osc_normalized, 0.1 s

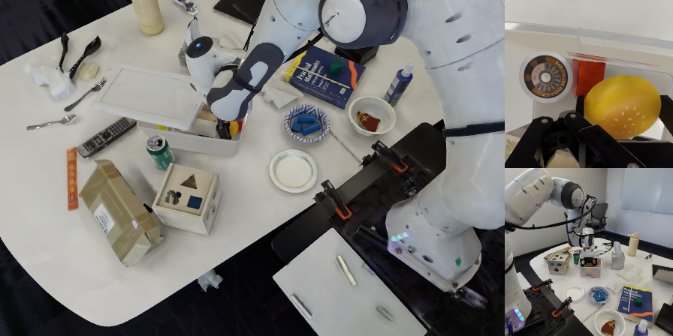R 578 129 58, -11 -13 -99, -75 66 0, 72. Camera 60 470 978, 35 -30 -89, -63 -78 1

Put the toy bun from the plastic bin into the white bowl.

[-0.009, -0.007, 0.146, 0.000, 0.000, 0.000, 0.27]
